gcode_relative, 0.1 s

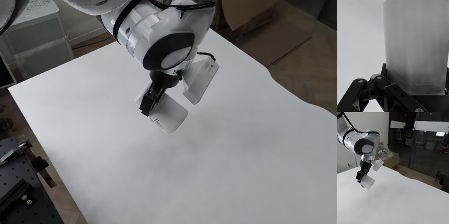R 498 96 153, -17 23 -96, -90 -44 6, 74. Camera 200 -352 767, 39 50 -77, 79 -62 0

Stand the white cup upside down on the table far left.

G91 G1 X6.6 Y13.8 Z-1.3 A4.9 B2.1 C0.3 S35.2
